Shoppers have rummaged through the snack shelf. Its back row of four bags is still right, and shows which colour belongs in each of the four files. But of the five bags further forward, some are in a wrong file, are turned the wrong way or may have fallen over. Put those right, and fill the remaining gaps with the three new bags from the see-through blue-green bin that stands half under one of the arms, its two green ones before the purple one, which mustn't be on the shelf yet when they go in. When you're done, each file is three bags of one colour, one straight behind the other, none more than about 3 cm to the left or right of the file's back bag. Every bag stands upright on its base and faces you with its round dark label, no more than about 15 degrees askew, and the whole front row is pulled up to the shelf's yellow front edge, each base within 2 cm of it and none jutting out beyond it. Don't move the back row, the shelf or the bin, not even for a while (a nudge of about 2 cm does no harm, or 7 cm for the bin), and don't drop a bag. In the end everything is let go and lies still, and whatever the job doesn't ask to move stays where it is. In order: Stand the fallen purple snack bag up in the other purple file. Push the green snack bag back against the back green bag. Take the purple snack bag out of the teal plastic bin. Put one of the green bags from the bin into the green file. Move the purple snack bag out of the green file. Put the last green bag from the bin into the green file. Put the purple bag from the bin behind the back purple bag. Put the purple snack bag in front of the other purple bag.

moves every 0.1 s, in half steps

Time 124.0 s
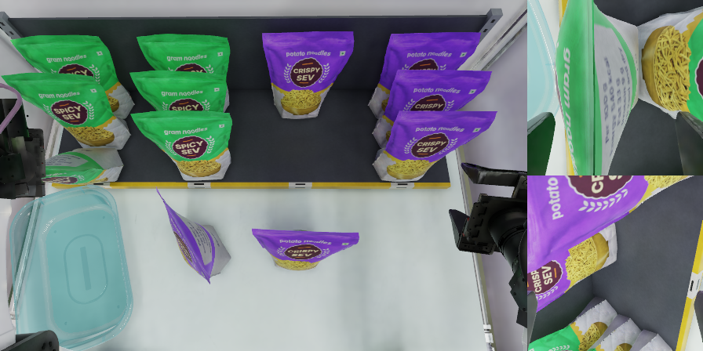C572 R584645292521569569500571429085 L386656309438572531501461592066

L510512557510502498519
L514514573512502497500
L515520579512504497500
L515518581514504497500
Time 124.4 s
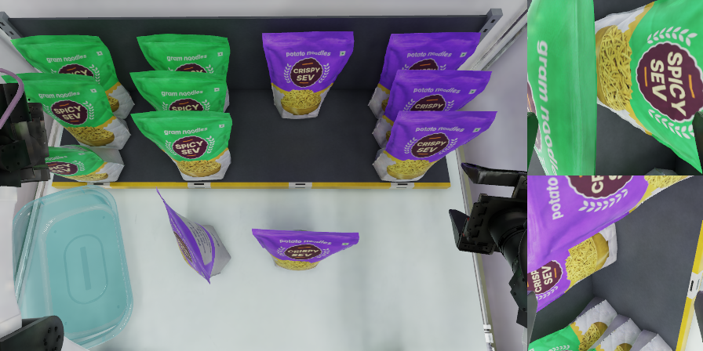C572 R584645292521569569500571429085 L387652321437567540500449586085

L515514579516502496500
L521498544516502496500
L529488509514504497500
L535476467510504498500
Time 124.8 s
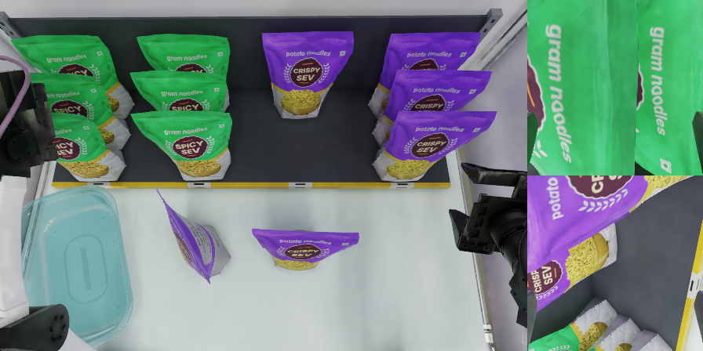C572 R584645292521569569500571429085 L389650329438562548500438579085

L537460433510504498500
L526456395506502499500
L514466371
L506496363494502499500
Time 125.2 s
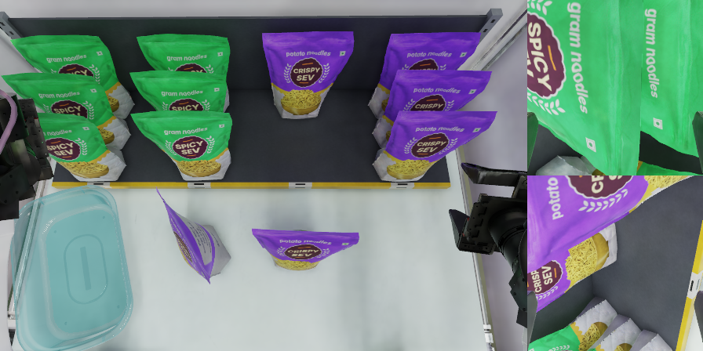C572 R584645292521569569500571429085 L393639315438557553500432573085

L505522369489502498500
L504542390485504499500
L504550406485504497500
L503552429485504497500
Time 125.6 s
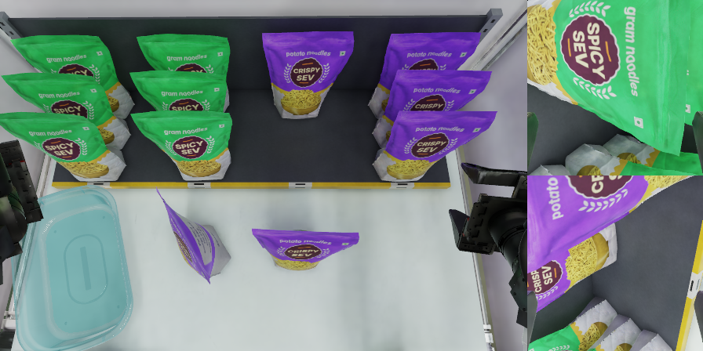C572 R584645292521569569500571429085 L393638298437556554500430572085

L505552443485504497500
L504548464483504498500
L503546479483504498500
L502544489483504498500
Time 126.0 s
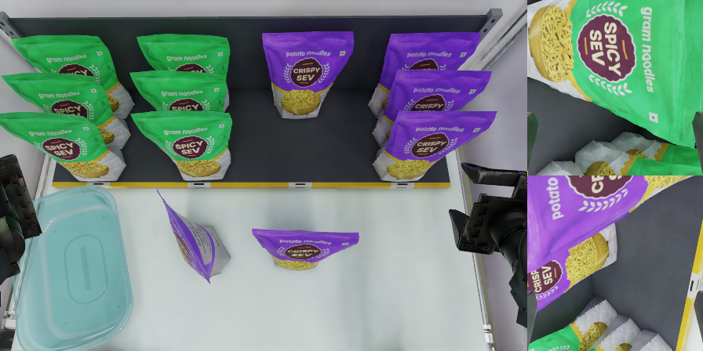C572 R584645292521569569500571429085 L393639293437556555500430571085

L502546491483504498500
L502546491483504498500
L502546491483504498500
L502540491485504497500
L502526493487504499500
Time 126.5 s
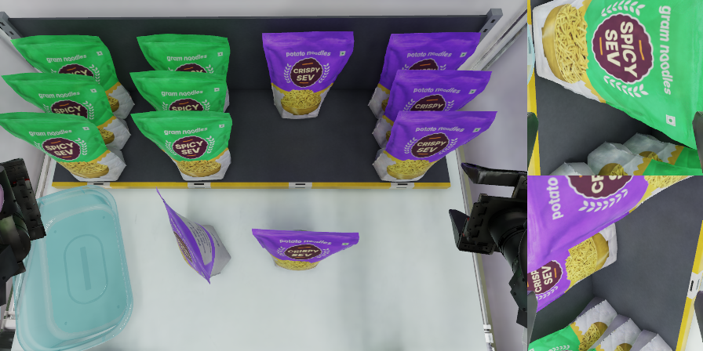C572 R584645292521569569500571429085 L393643293438558552500433574085

L505516495491504498500
L507512496493504498500
L505510497495504497500
L504508499
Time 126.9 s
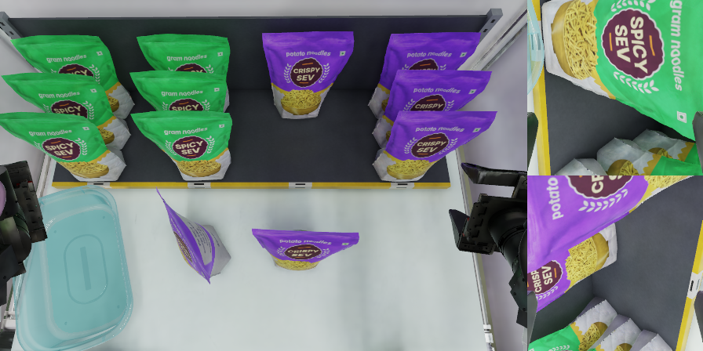C572 R584645292521569569500571429085 L394644292439560552501435576085

L502504500
hold
hold
hold
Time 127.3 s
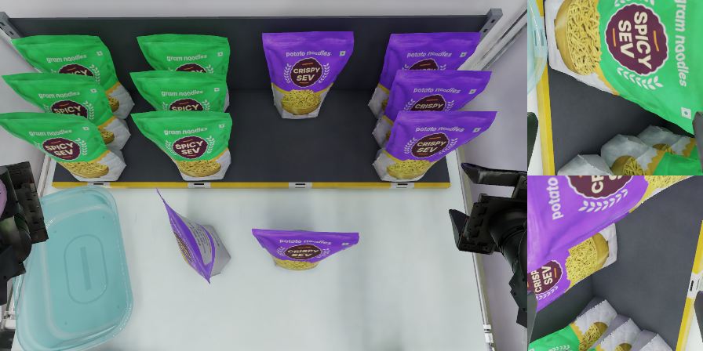C572 R584645292521569569500571429085 L395645292440561552501436576085

hold
R491502496496488493475
R484504494492478485475
R468506487490458474482
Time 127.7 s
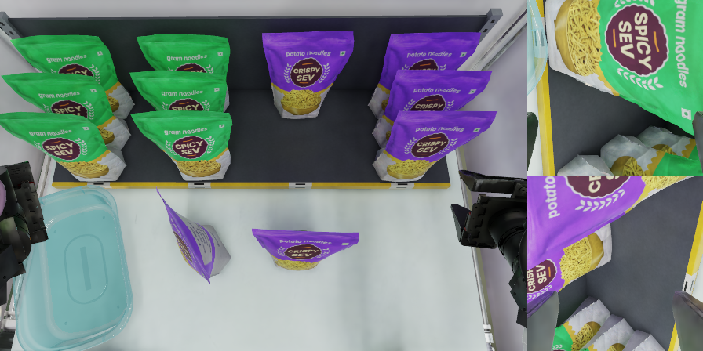C572 R584645292521569569505569428061 L394645292440561552501436576085

R457504484488444466500
R440500480486426458500
R431496478486416452500
R426496477490408449500
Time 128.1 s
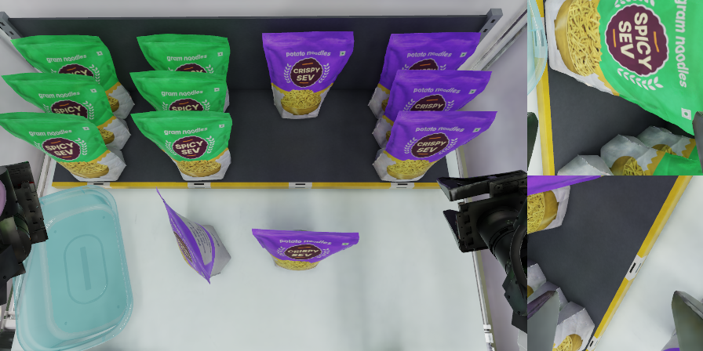C572 R576645290512570570540561432060 L394645292440561552501436576085

R426500475491404447500
R428502474494402448500
R430500474496402450500
R430498476498402451500
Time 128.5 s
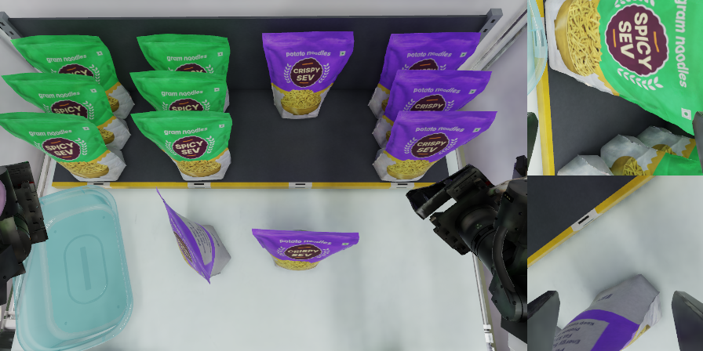C572 R566645287498571570578545457060 L394645292440561552501436576085

R430498474501400452500
R430496474505400453500
R430496474508400455500
R430496474510400456500
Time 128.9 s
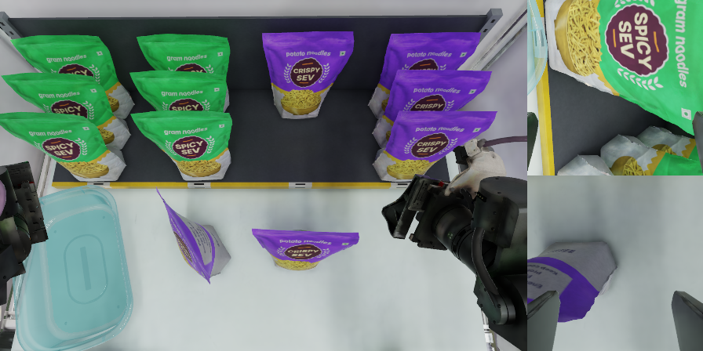C572 R557645284484573567596528493060 L394645292440561552501436576085

R430496474512398458500
R432496475515398459500
R432498473517398461500
R430496474520398464500
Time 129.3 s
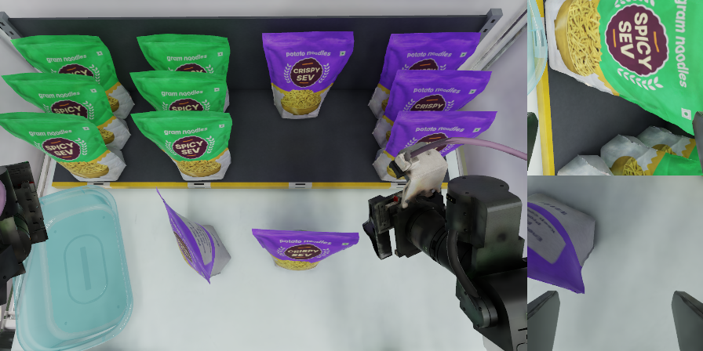C572 R546645280467574559589505545060 L394645292440561552501436576085

R430496474523396466500
R430496474523398468500
R428498474525398469500
R430498474524404473500
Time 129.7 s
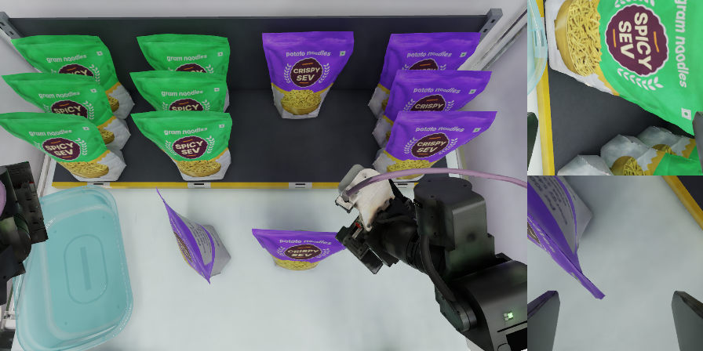C572 R536645277454575548559485580060 L394645292440561552501436576085

R434498473523410478500
R441496475520420483500
R447496476519430487500
R454498478514440490500
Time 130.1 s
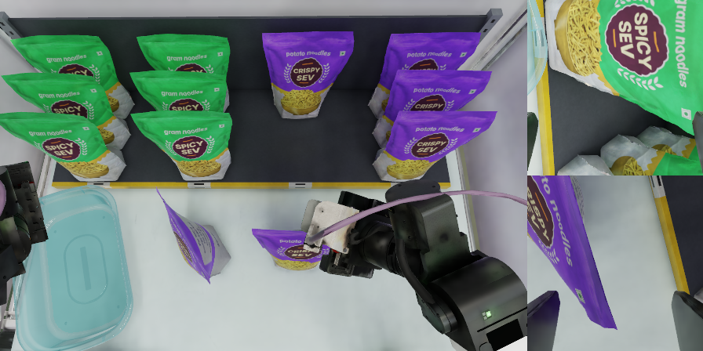C572 R529646275447576538525472593060 L394645292440561552501436576085

R458498479513450493500
R465498482507462496500
R469498483504472499500
R478496485500480502500
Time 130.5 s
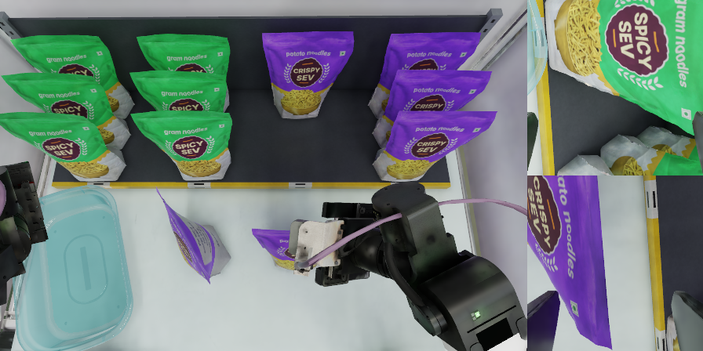C572 R526646274445576533509466594060 L394645292440561552501436576085

R483496488497486503500
R485496487495490503500
R485496487495492505500
R487498487495492505500
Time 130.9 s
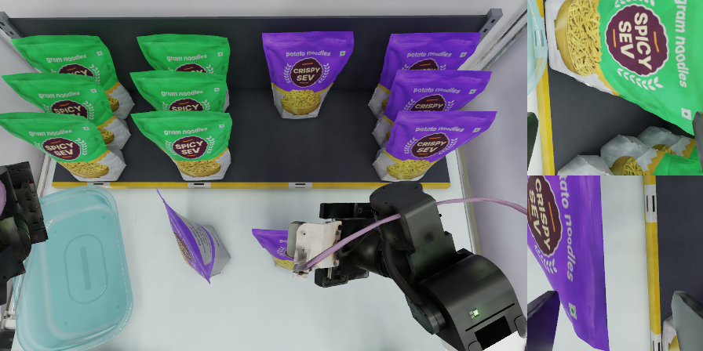C572 R525646274444576532507466594060 L394645292440561552501436576085

R489498488497494505500
R492498492497494503500
R495498495
hold
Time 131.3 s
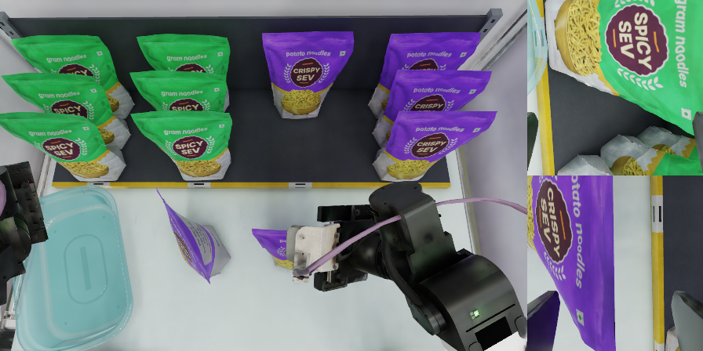C572 R523645273441576529504467594060 L394645292440561552501436576085

hold
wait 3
R495516505494500499500
R490530509486500501500
R481552515474500502500
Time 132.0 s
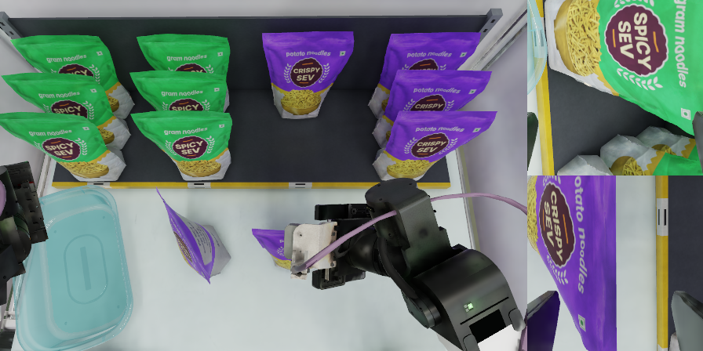C572 R523646273441576527504469595060 L394644292440561552501435576085

R476570518464500503500
R475576514460500504500
R478574510460502504500
R485556499466504504500
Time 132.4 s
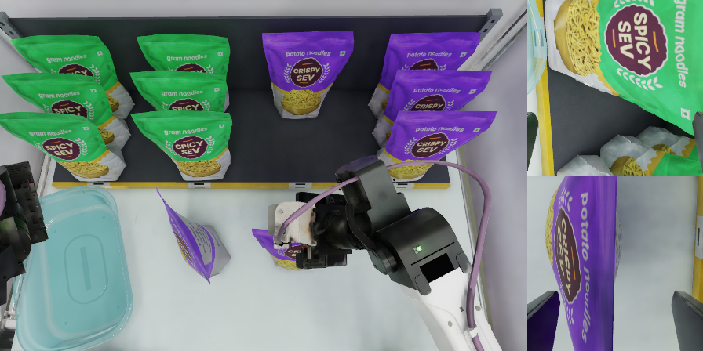C572 R517658276441580511501487599060 L394644292440561552501435576085

R492546494470506505500
R498530490478506503500
R504522491482506502500
R506516492486506501500
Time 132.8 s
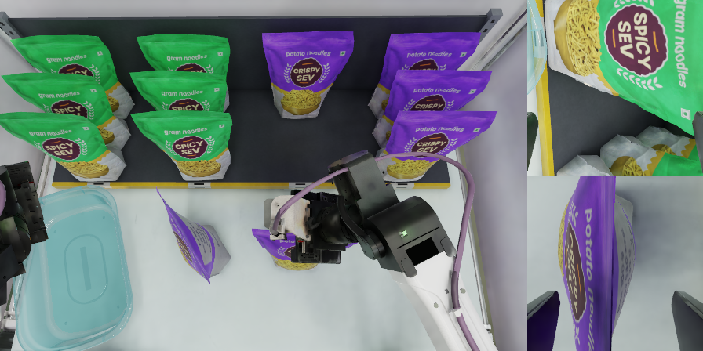C572 R516661276439579506501493600060 L394644292440561552501435576085

R509516494488506501500
R509514494490506500500
R511514493489506498500
R509512494491506498500
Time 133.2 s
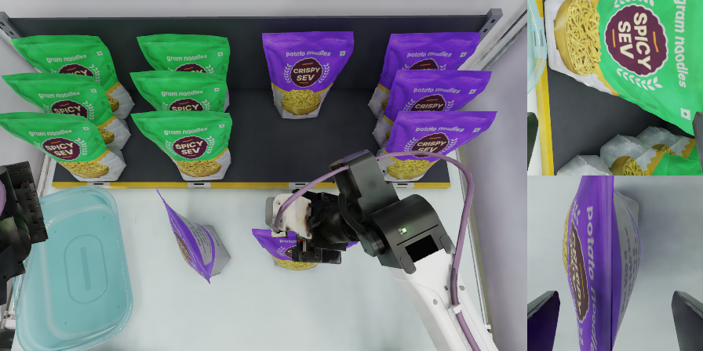C572 R516662276439579504502496600060 L394644292440561552501435576085

R505508495494504499500
R503506495
hold
hold
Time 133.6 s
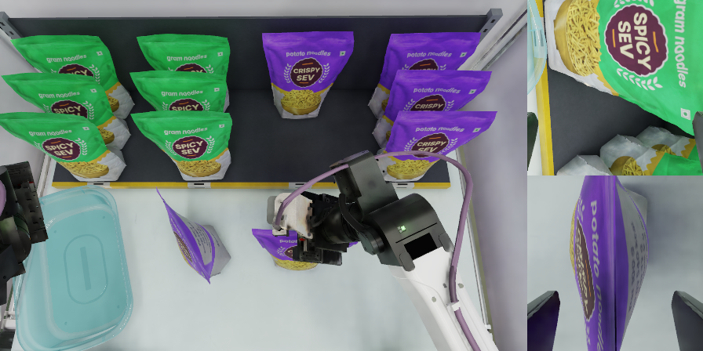C572 R517664275439579503504499600060 L394644292440561552501435576085

hold
hold
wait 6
R500498500502498500460
R500500500500498500460
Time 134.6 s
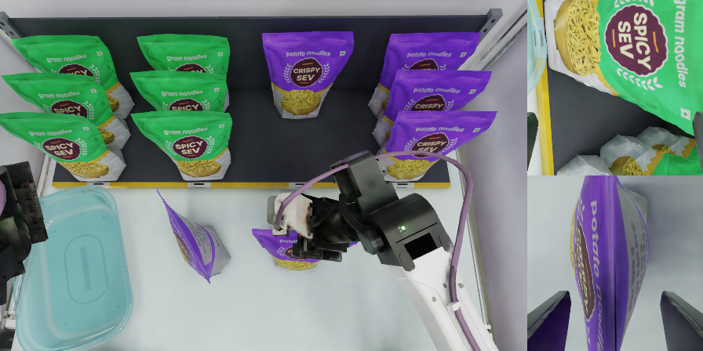C572 R517664275439579503504499600035 L394644292440561552501435576085

R498500500500498500460
R498502500498500500477
R499502502500500500482
R497504505500500500486
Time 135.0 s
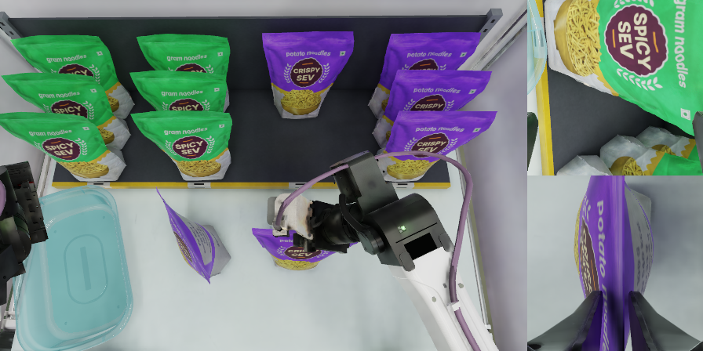C572 R517664275439579502504500600014 L394644292440561552501435576085

R497502505500500500486
R497502505500500500486
R498490499
R498478492498500500490
R498462490
R495446489500498502490
R491442496507498504490
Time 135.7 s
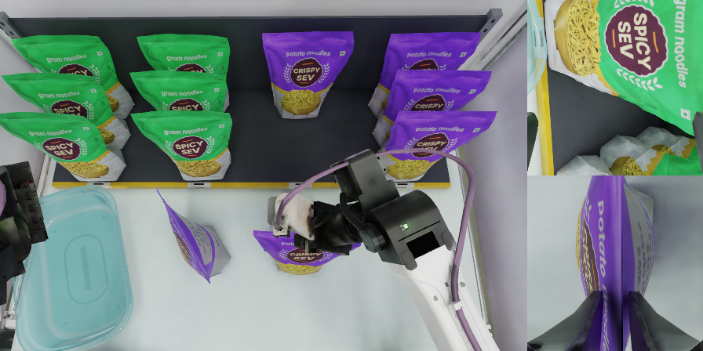C572 R517661273440580500504503600014 L394644292440561552501435576085

R488444503512498507490
R491460504510500508490
R491470504508500506490
R491474506508500506490
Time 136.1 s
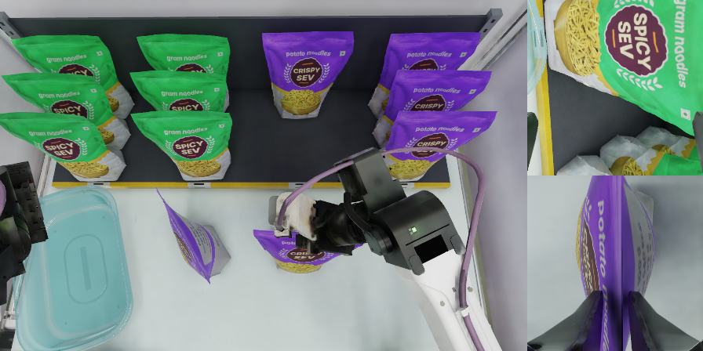C572 R517658273440580500504502600014 L394644292440561552501435576085

R489474507508500506490
R490474509510500506490
R488474509510500506490
R490476509510500506490
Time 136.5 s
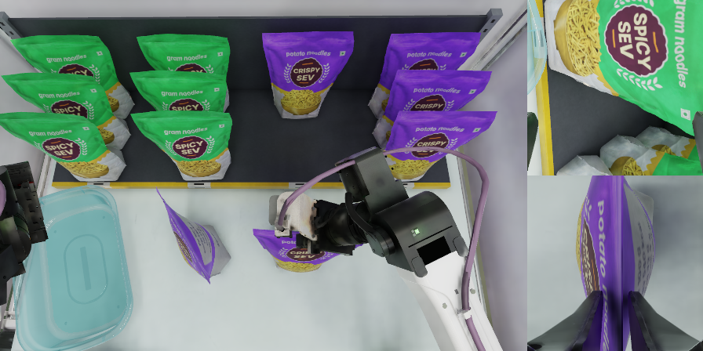C572 R517656273439579502504501600014 L394644292440561552501435576085

R491484506507500504490
R493492504
R492494502
R495494503
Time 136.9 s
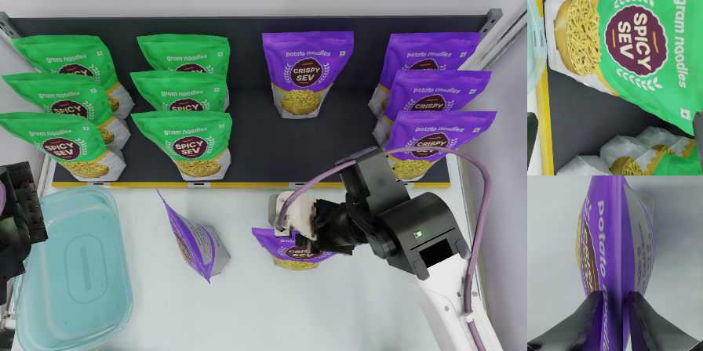C572 R517656273439579503504500600014 L394644292440561552501435576085

R497496503
R499496504
R499496502
hold
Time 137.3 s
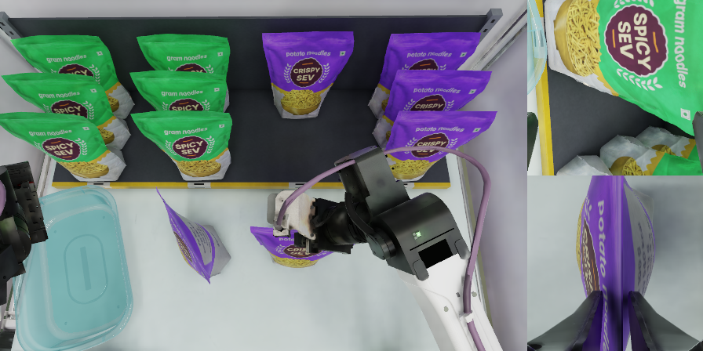C572 R516655274438578504504499600014 L394644292440561552501435576085

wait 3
R503492512508498500490
R504488526517498502490
R506476550530498503490
R509470572542498502490
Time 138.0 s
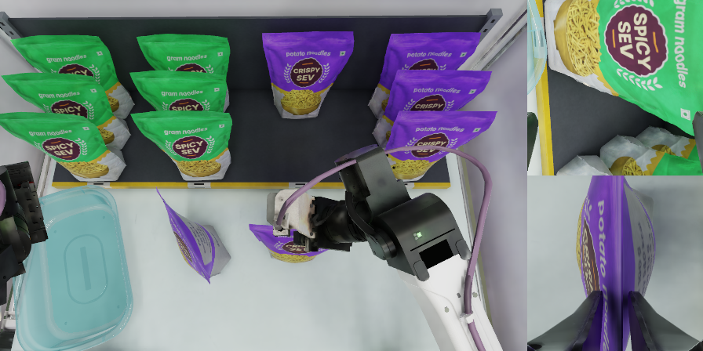C572 R515654276437577506503494600014 L394644292440561552501435576085

R513458596554496501490
R520452619564498499490
R526452632569498498490
R526456642571498495490
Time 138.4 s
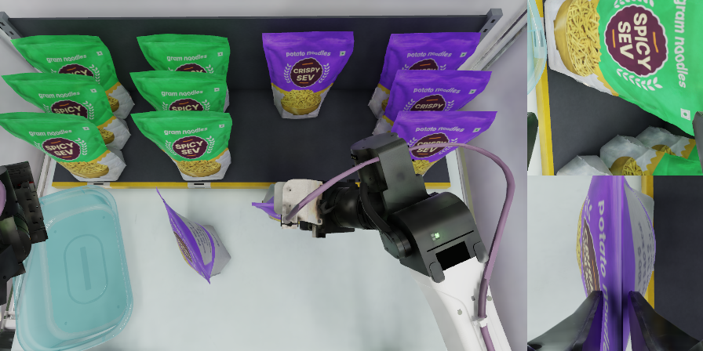C572 R517648287434572523502472596014 L394644292440560552501435576085

R523474645564498493490
R521486645560498492490
R519506637548500493490
R521520629539500493490
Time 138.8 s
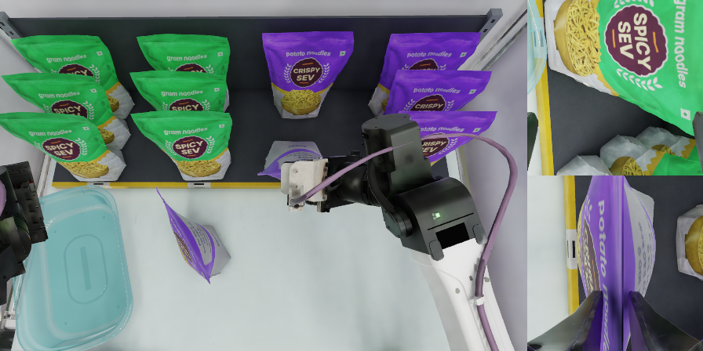C572 R519647302435567535501455589014 L394644292440560552501435576085

R521530612531502492490
R520540598523500492490
R517542578517500492490
R515542562513500493490
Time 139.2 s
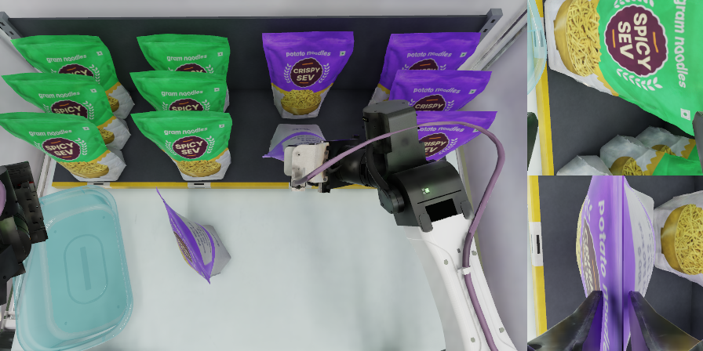C572 R521652311436567538501452587014 L394644292440560552501435576085

R514528548513500495490
R512516540513500495490
R509506539516500496490
R507504539516500496490
